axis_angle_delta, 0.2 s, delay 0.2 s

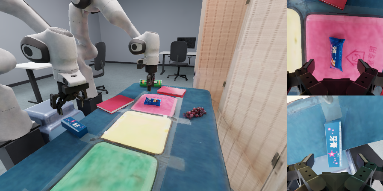R 279 -128 128, -19 4 -98, -27 -96 1, 85. L 523 277 130, 0 1 -100, -12 99 1, 85. Camera 786 -492 425, -35 85 -40, 93 38 0

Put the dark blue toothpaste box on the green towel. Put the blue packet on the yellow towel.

right position: 0.0 0.2 -0.9; rotation: 0.38 0.46 0.80 1.8
left position: 0.8 0.1 -0.4; rotation: -0.22 -0.10 -0.97 2.1
